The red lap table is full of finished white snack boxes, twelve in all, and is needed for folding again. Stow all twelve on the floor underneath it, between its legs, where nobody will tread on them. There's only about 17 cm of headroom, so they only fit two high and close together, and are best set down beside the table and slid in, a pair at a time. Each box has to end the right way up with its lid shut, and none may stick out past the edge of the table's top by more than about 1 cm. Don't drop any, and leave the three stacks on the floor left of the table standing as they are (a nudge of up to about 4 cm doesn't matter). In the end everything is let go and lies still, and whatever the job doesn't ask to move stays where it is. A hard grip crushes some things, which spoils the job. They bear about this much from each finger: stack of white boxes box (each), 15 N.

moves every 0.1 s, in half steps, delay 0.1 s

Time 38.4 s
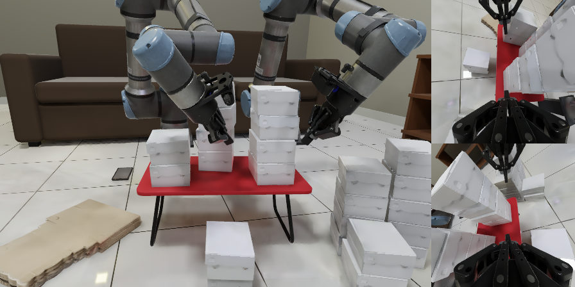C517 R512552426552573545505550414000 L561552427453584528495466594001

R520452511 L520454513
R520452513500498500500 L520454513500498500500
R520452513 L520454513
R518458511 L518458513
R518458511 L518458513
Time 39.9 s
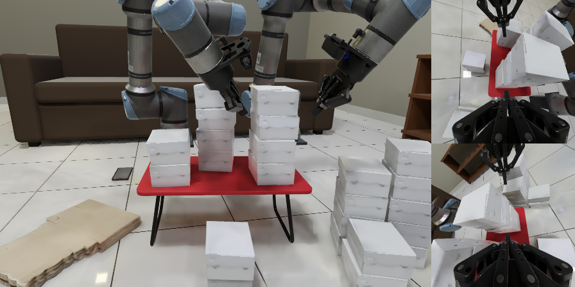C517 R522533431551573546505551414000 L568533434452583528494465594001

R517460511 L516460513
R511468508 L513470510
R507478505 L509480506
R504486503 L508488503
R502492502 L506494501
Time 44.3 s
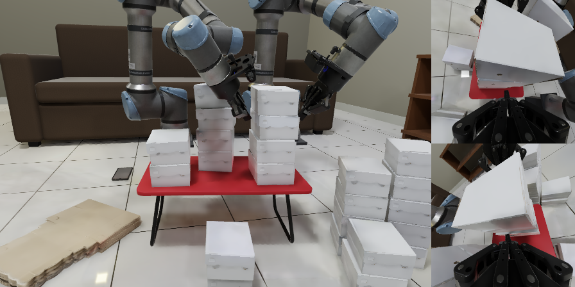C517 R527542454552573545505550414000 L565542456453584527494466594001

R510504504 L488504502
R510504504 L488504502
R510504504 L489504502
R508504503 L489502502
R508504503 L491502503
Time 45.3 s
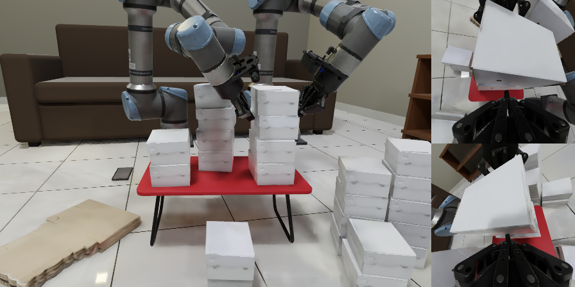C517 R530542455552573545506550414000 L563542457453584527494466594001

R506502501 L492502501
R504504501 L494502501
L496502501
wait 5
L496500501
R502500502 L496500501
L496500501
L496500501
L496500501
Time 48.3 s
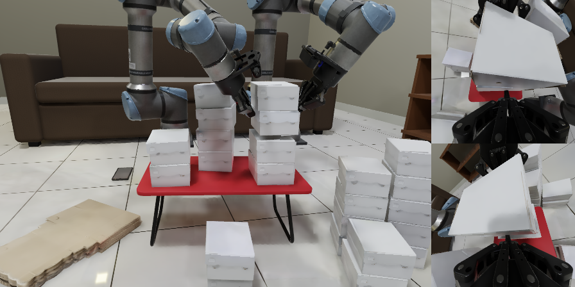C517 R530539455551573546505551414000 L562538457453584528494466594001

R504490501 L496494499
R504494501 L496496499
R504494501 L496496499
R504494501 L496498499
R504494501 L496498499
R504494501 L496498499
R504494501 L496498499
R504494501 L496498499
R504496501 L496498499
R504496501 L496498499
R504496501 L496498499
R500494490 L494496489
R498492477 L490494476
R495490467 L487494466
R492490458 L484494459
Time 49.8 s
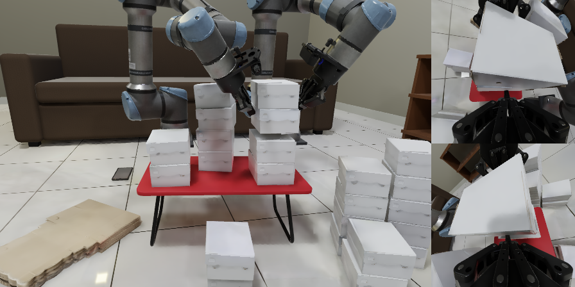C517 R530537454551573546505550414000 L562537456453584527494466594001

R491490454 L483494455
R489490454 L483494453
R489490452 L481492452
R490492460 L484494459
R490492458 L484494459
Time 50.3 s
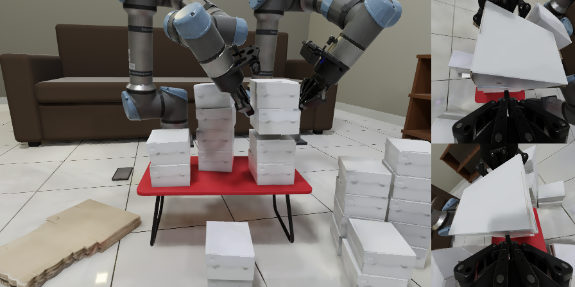C517 R528536448551573546505550414000 L560536449453584527494466594001

R490494458 L485494457
R491494456 L483496455
R489494454 L483496453
R489494452 L481496452
R489494452 L482494450
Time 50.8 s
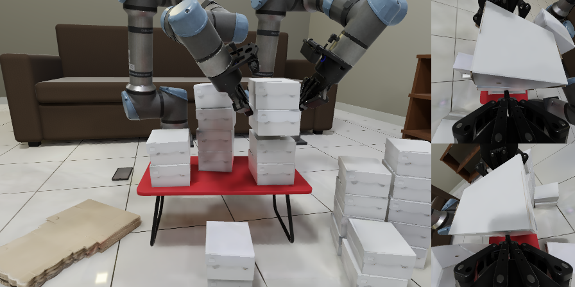C517 R526536441551573546505550414000 L558536443453584527494466594001

R489494452 L482494450
R490494458 L482496459
R490496460 L482498459
R490498458 L482500459
R489500456 L483502457
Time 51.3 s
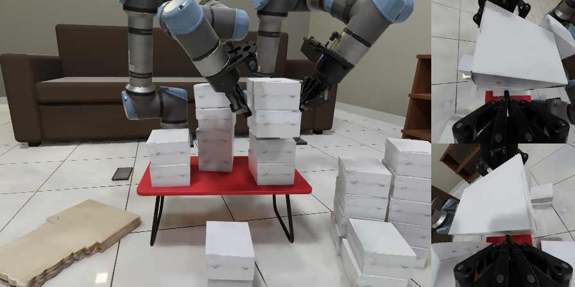C517 R525535435551573546505550414000 L556535436453584527494466594001

R489502454 L481504452
R489502454 L481504452
R489502452 L481504452
R492502464 L484504463
R492504464 L484506463
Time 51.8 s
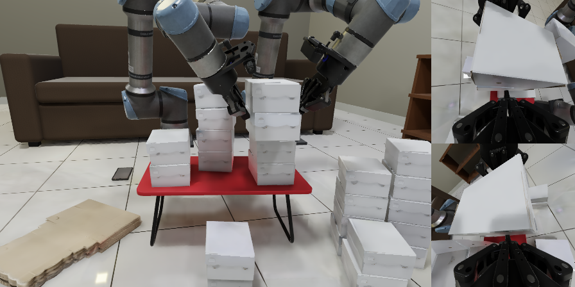C517 R523536428551573546505550414000 L554535430453584527494466594001

R492506464 L484508463
R490510460 L482512459
R488512458 L481514456
R489512456 L481514454
R489512456 L481514454
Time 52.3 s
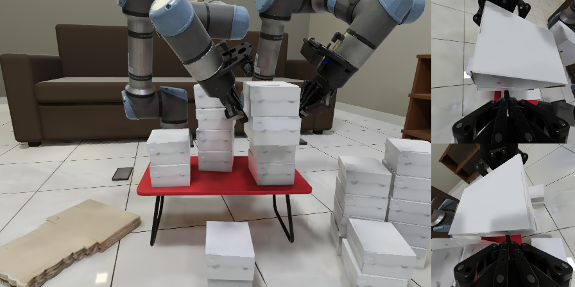C517 R521537422551573546505550414000 L552537424453584528494466594001

R492510464 L484512463
R491512466 L483514465
R491516466 L483516465
R492518464 L482520463
R490520462 L482522461
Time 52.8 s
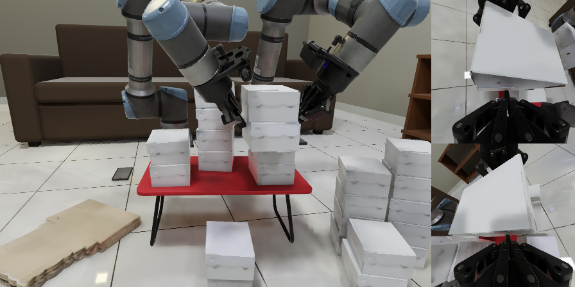C517 R519539417551573546505550414000 L551539418453584528494466594001

R490522460 L482524459
R490522460 L481524456
R488524458 L481526456
R492520464 L484522463
R491522466 L483524465
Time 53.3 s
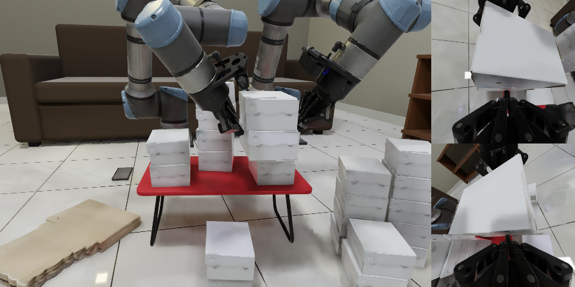C517 R517543411551573546505550414000 L549542412453584528494466594001

R491522466 L483524465
R491524466 L482526463
R490526464 L482528463
R490528462 L480530460
R490528462 L480530460
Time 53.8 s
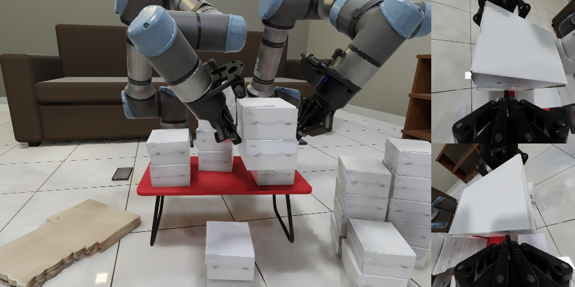C517 R516546405551573546505550414000 L547546407453584528494466594001

R490528462 L480530460
R491524468 L483526467
R493524468 L483526467
R493526470 L483528467
R491528468 L483530467
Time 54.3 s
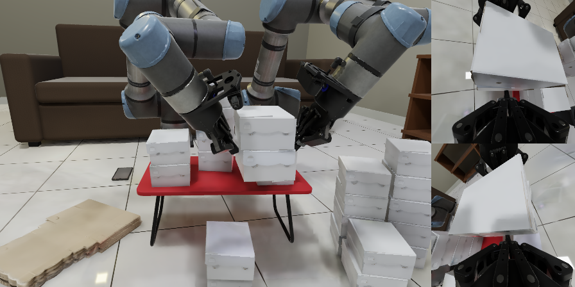C517 R514551400551573546505550414000 L545550402453584528494466594001

R491530468 L481532465
R491532466 L481534465
R489532466 L481534465
R489532466 L481534465
R493528470 L483530469
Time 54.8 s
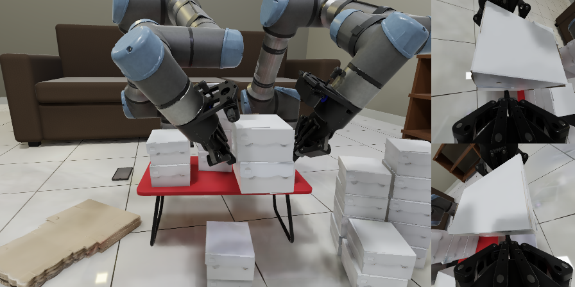C517 R512555395551573546505550414000 L544555397453584528494466594001

R493528470 L483530469
R493530470 L483532469
R493532470 L483534469
R491532470 L481534467
R491534468 L481536467
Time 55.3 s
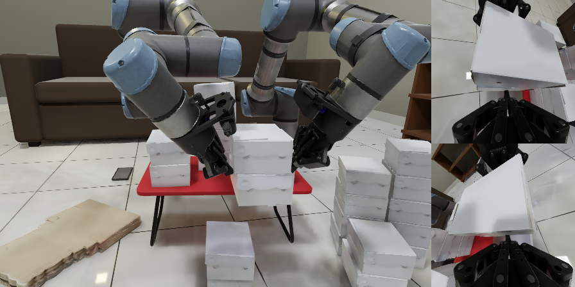C517 R510560391551573546505550414000 L542560392453584528494466594001

R491534468 L481536467
R491534468 L481536467
R492530472 L482532471
R492530472 L482532471
R492530472 L482532471
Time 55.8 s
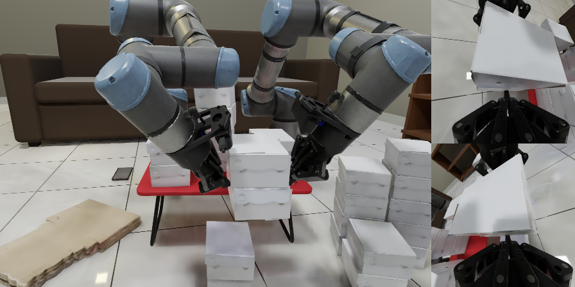C517 R509565386551573546505550414000 L540565388453584528494466594001

R493532470 L483534469
R493534470 L481536467
R491534468 L481536467
R491534468 L481536467
R491534468 L481536467
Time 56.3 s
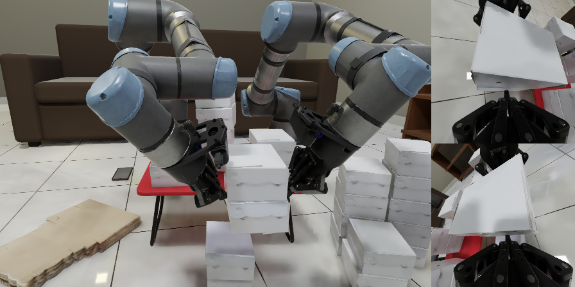C517 R507570382551573546505550414000 L538570383453584528494466594001

R492530472 L482532471
R492530472 L482532471
R492530472 L482534471
R492532472 L481534469
R493534470 L481536469
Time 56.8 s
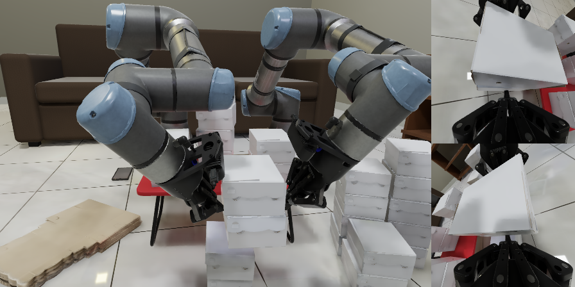C517 R505575377551573546505550414000 L537574379453584528494466594001

R493534470 L481536469
R491534468 L481538469
R491534468 L481538467
R492530472 L482532473
R494530475 L482532473
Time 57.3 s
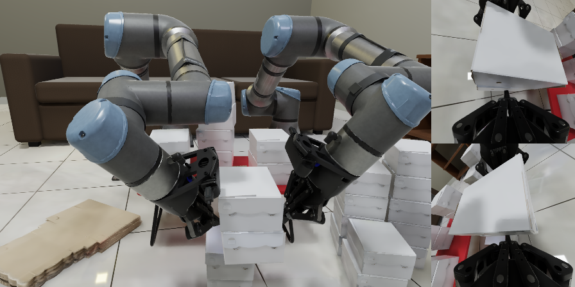C517 R504580372551573546505550414000 L535580374453584527494466594001

R494530475 L482534473
R492532472 L480536471
R493534470 L481536469
R491534468 L481538469
R491536468 L481538469
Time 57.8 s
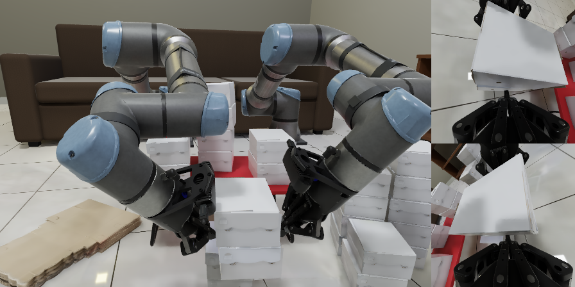C517 R502585368551573546505550414000 L533584370453584527494466594001

R491536468 L481538469
R494530475 L482532473
R494532475 L482534475
R494534477 L481536477
R494536477 L481540477
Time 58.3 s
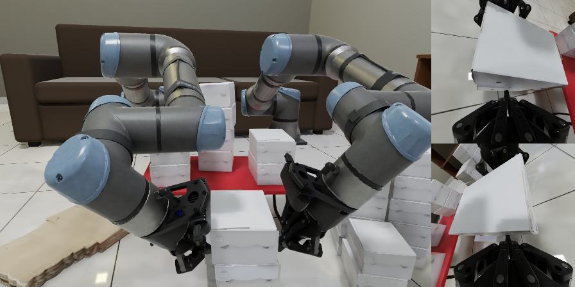C517 R500590364551573546505550414000 L532589365453584527494466594001

R494538477 L481542477
R497542481 L485544481
R498544488 L486548486
R501546492 L489550490
R501548494 L489552494
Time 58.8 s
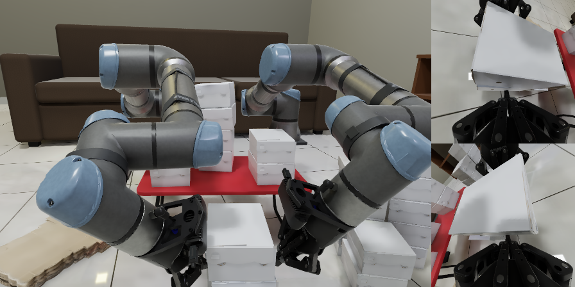C517 R499596361551573546505550414000 L531595362453584528494466594001

R503544496 L490548496
R502546498 L490548498
R502546498 L490548498
R504548501 L492550501
R504548501 L492552501
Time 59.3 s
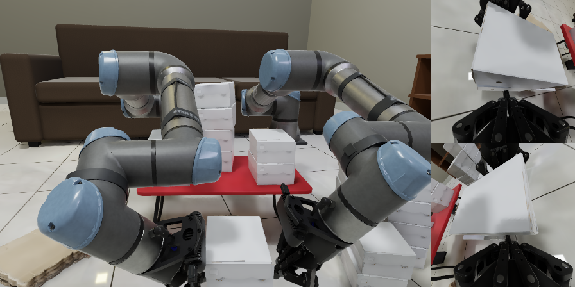C517 R499603360551573546505550414000 L530602361453584527494466594001

R504548503 L491554503
R504550503 L491554503
R504550503 L491554505
R504544503 L491546503
R504544503 L491546503
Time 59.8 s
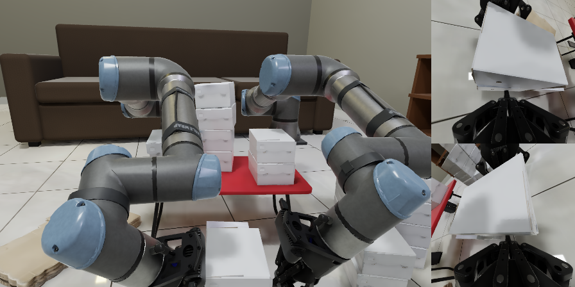C517 R499610360551573545505550414000 L530610361453584527494466594001

R504544503 L491548503
R504546503 L491550503
R504548503 L491552503
R504548503 L491552503
R504548503 L491552503
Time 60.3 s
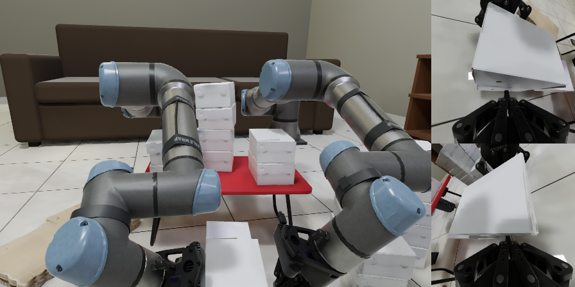C517 R499617361551573546505550414000 L530616362453584527494466594001

R504548503 L491554503
R504542501 L491546503
R504540503 L493546505
R506542503 L493546505
R505540505 L493544507
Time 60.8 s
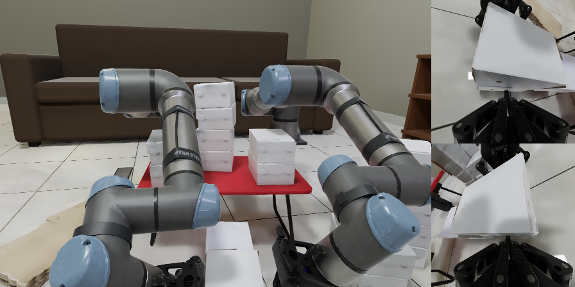C517 R499624361551573546505550414000 L530623362453584527494466594001

R504538513 L492544515
R505536521 L492540523
R503528531 L491532533
R504520539 L491524541
R503508543 L493510543
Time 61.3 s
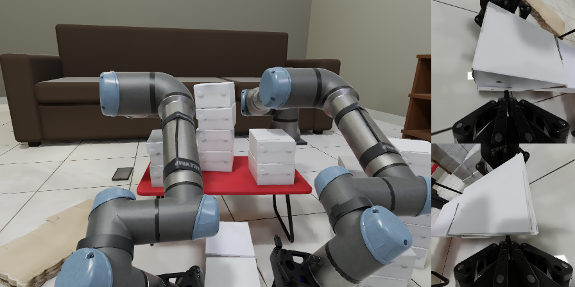C517 R498630363551573546505551414000 L530630365453584528494465594001

R505500545 L493504545
R504498549 L492502549
R504498549 L492500549
R504496549 L492500549
R504496549 L494498550
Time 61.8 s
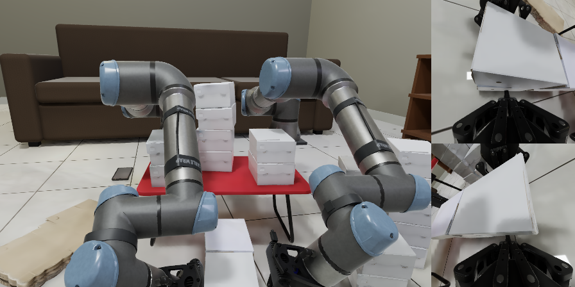C517 R498632370551573546505551414000 L529631371453584528494465594001

R504494549 L494498550
R506494550 L494498550
R506494550 L494498550
R506494550 L494498550
R506494550 L494498548
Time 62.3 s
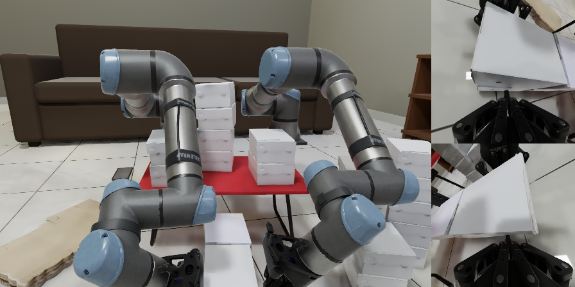C517 R497632378551573546505551414000 L529631379453584528494465594001

R506494541 L495498542
R506494541 L495498542
R506494541 L495498542
R507494546 L495498544
R507494548 L495498546
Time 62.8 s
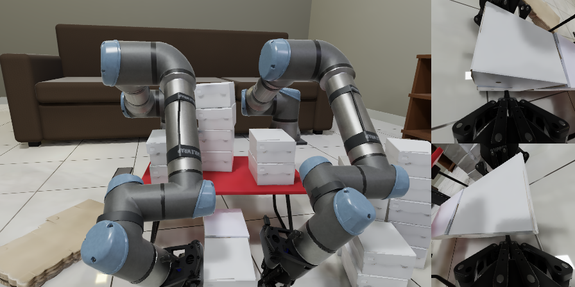C517 R497632384551573546505551414000 L529631386453584528494465594001

R507494548 L495498546
R507494546 L495496546
R505494543 L495496544
R506494541 L496496540
R507494532 L495496530
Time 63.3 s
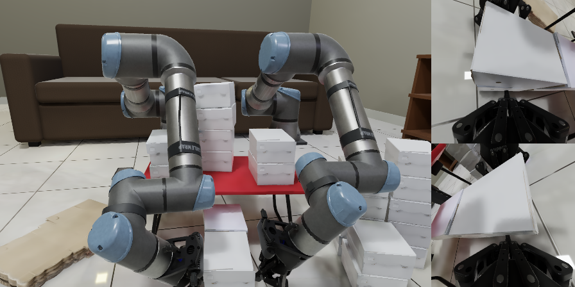C517 R497632391551573546505551414000 L528631393453584528494465594001

R506494527 L496498528
R506494525 L496498526
R506494525 L496498524
R506494525 L496498524
R506494523 L497498522
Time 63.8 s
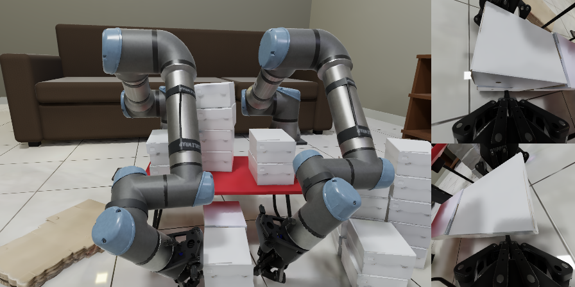C517 R497632396551573546505551414000 L528631397453584528494465594001

R507494521 L497498520
R507494519 L497498518
R507494517 L497498516
R508494515 L496498514
R508494513 L496498512
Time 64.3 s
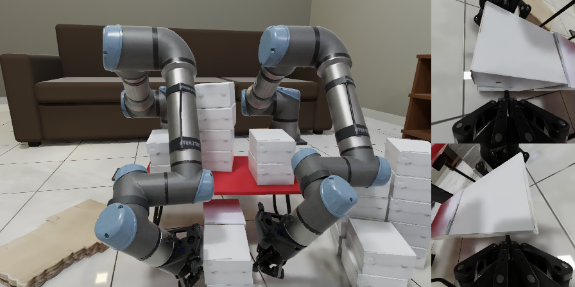C517 R496632399551573546505551414000 L528631401453584528494465594001

R506494511 L496498512
R506494511 L496496510
R507494509 L496496510
R507494509 L497496508
R507494509 L497498508
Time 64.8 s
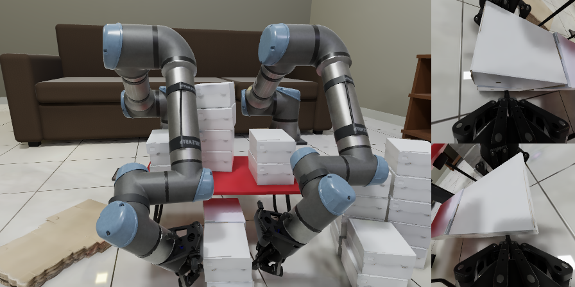C517 R496632401551573546505551414000 L528631402453584528494465594001

R507494507 L497498508
R507494507 L497498508
R507494507 L497498508
R507494507 L497498506
R507494507 L497498506
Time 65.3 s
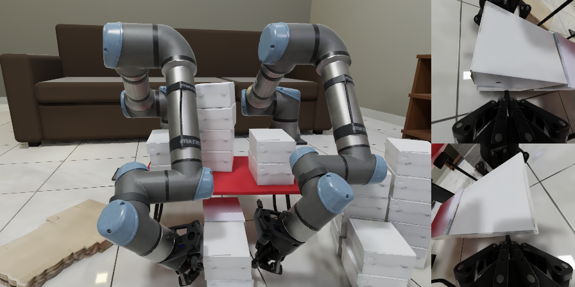C517 R496632402551573546505551414000 L528631404453584528494465594001

R507494507 L497498506
R507494507 L497498508
R507494507 L497498506
R507494505 L497496504
R508494503 L498496502
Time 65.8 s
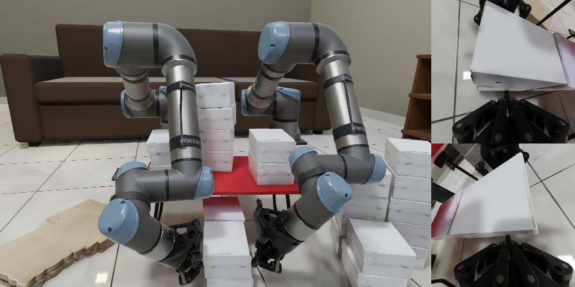C517 R496632403551573546505551414000 L528631405453584528494465594001

R508494501 L498496500
R508494499 L498498500
R508494499 L498498498
R508494499 L498498498
R508494499 L496498497
R508494499 L496498497
R508494499 L496498497
R508494499 L496498497
R508494499 L496498497
R508494499 L496498497
R508494499 L496498497
R497494495 L509496495
R485494490 L520496491
R482494489 L524496492
R479496478 L525496480504500501500
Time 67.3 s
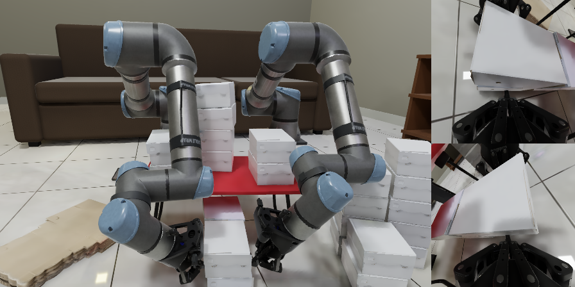C517 R496631403551573546505550414000 L528631405453584528494465594001

R476498472502500500500 L527496472
R480502471 L523498467506500499500
R486502463504500503500 L518502464510500500500
R488502460 L514502460510500500500
R491502456506498503500 L513502456512500502500
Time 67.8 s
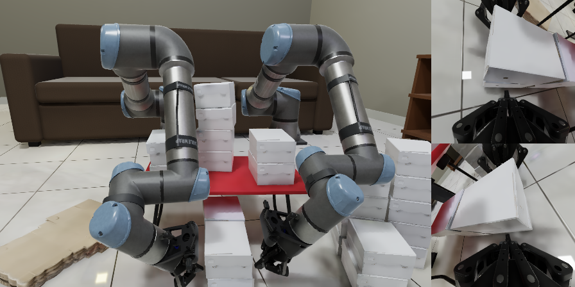C517 R494631399551572546505551414000 L531630401453583530494463593001

R493502454506498503500 L511502453512500502500
R493502452506498503500 L512502451512500502500
R493504452506498503500 L510502451512500502500
R493504452 L510502451512500502500
R494504459 L509502457510500502500
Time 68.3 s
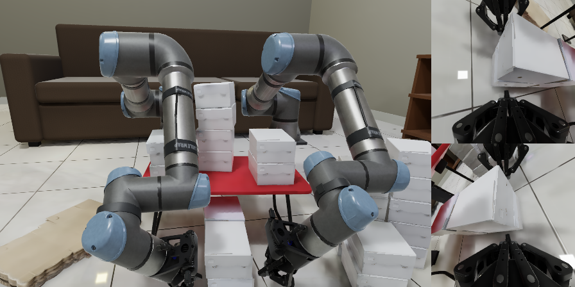C517 R493631392550572548505553416000 L532630394452581535495458590001

R496502459504500503500 L507502457512500502500
R501500458506500503500 L503502456512500500500
R503500456506500503500 L501502456512500500500
R504500464506500503500 L500502462510500500500
R509500467506498503500 L492502464510500500500
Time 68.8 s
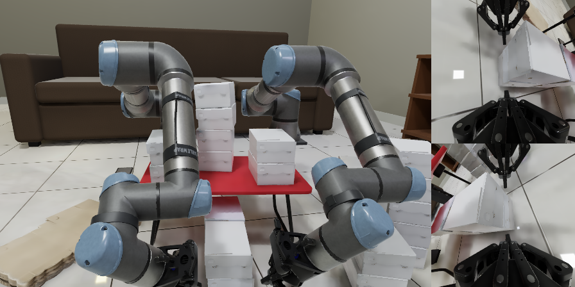C517 R493631386549571550505555417000 L533630387451578539495453588001

R517498468505498505500 L487502466512500502500
R523498469505498505500 L482502463512500502500
R522498475506498503500 L483502469510500502500
R528496478506498503500 L476502474512500502500
R531496483506498503500 L471502479514502502500
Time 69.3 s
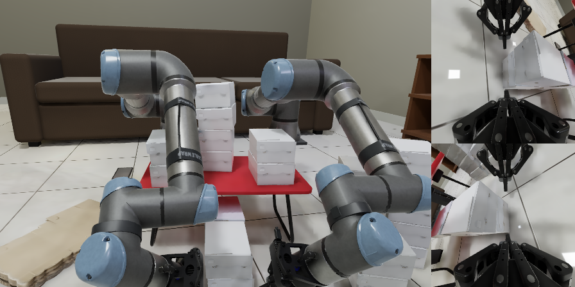C517 R496631381547571552505557418000 L531630382451576544495448585001

R527496486 L474502486512502502500
R531496495506500503500 L469502493514502500500
R534496501507500505500 L465502501514500500500
R540494506507500505500 L461502506514500500500
R537496508507498505500 L465502507514500502500
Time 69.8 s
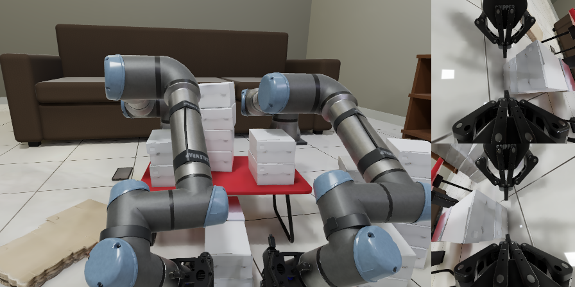C517 R500630379546570554504560420000 L526630380451572549496442582001

R527496521508498503500 L473504518510500502500
R516498529508498501500 L481504527506500501500
R506500539508500501500 L490504539
R501500547508500501500 L495502546
R499496546508500501500 L497496546
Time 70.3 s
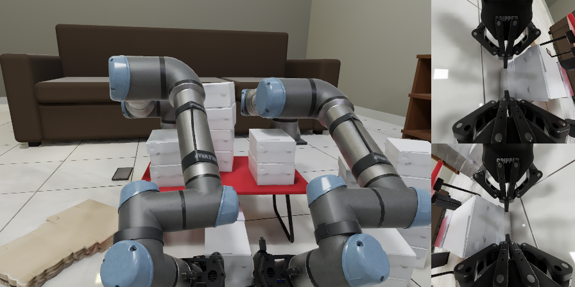C517 R504630382544569558504563422000 L522630383451569552496438579001

R498496548508500501500 L498498548
R498496548508500499500 L498498548
R498496540506500499500 L500498540
R498496540506500499500 L500498540
R497496542506500499500 L500498540
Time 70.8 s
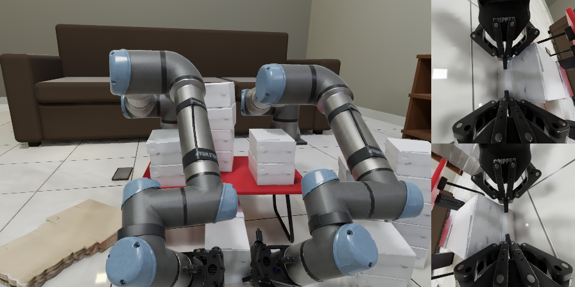C517 R504630389544566560503566425000 L522630390451569552496438579001

R499496544508500501500 L499498542
R498496548508500501500 L499498544
R498496548508500501500 L499498546
R498496548508500501500 L498498548
R498496548508500499500 L498498548
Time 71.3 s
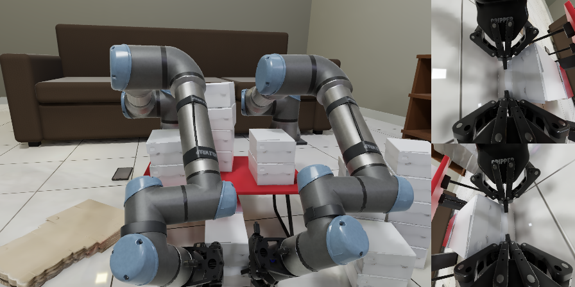C517 R504630396544564563503569428000 L521630397451569552496438579001

R498496540506500499500 L500498540
R498496540506500499500 L500498540
R497496542506500499500 L500498540
R497496544506500501500 L499498542
R496496548508500501500 L499498546
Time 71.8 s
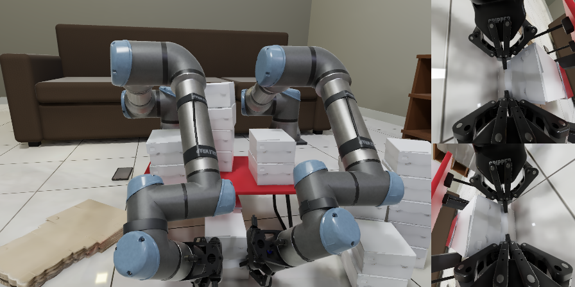C517 R503630403544562565503572430000 L521630404451569552496438579001

R498498548508500501500 L499498546
R498498550508500501500 L498498548
R498498550508500499500 L498498548
R498496540506500499500 L500498540
R498496540506500499500 L500498540
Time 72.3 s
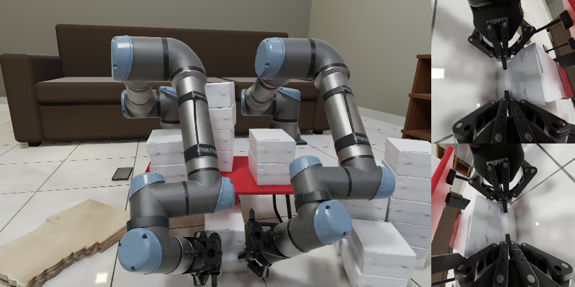C517 R503630410544559568503574433000 L521630411451569552496438579001

R498496540506500499500 L500498538
R497496542506500501500 L500498540
R498496540506500501500 L500498538
R498496538506500501500 L500498536
R498498536506500501500 L499498534
